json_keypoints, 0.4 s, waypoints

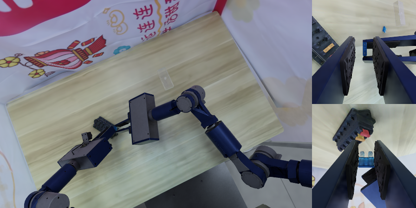R 454 152 88, 12 72 -68, -93 31 17, 16. L 458 187 114, 35 -61 -71, -16 -79 59, 18. Camera 372 51 868, 14 -8 -99, -43 -90 1
{"right": {"points": [440.0, 65.5, 169.3, 471.1, 146.5, 84.4, 437.2, 157.8, 90.7]}, "left": {"points": [415.6, 260.2, 199.6, 454.8, 172.2, 125.6, 461.1, 202.6, 102.8]}}

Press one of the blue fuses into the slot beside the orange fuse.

{"right": {"points": [438.7, 65.9, 167.5, 468.0, 147.6, 83.1, 437.9, 157.7, 88.6]}, "left": {"points": [420.2, 249.6, 191.9, 459.8, 162.9, 116.6, 465.8, 193.6, 94.2]}}
